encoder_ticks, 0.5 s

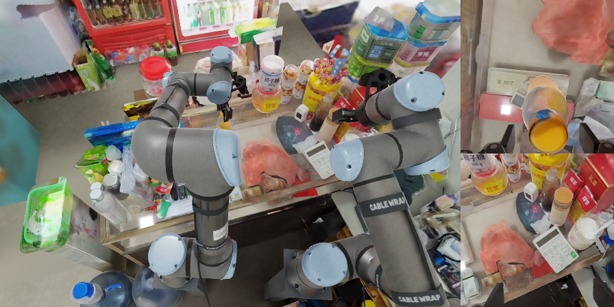R joints -73 -54 -111 -78 82 16, 375 -300 463, 46 -1 -89, -3 -100 0, 88. L joints -89 -108 -95 -68 90 63, 594 113 201, 0 0 -100, -88 -47 0, 67. Camera -151 43 1097, 52 2 -85, 6 -100 1
1218,1429,782,1158,2979,2234,88,1036,822,972,1277,3074,2760,67

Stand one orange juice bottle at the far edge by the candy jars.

1218,1429,782,1158,2979,2234,88,1035,816,968,1285,3074,2760,67
